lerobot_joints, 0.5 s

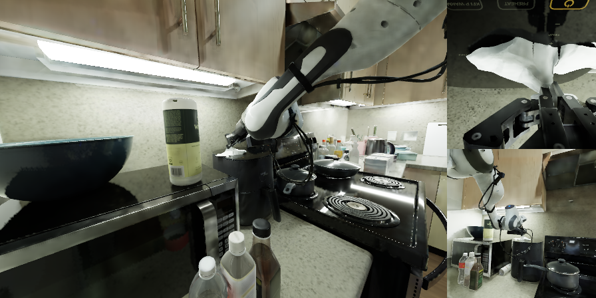R joints 2 15 0 -116 5 184 -3, 770 13 333, 79 1 -61, -2 100 0, 8. Camera 257 409 420, 81 -57 -15, -58 -81 -5
{"j1.pos": 1.9, "j2.pos": 14.6, "j3.pos": -0.3, "j4.pos": -116.3, "j5.pos": 5.0, "j6.pos": 184.0, "j7.pos": -3.1, "grip.pos": 9}

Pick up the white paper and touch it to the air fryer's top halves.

{"j1.pos": -5.9, "j2.pos": 15.2, "j3.pos": 2.7, "j4.pos": -115.5, "j5.pos": 6.8, "j6.pos": 184.1, "j7.pos": -5.4, "grip.pos": 0}
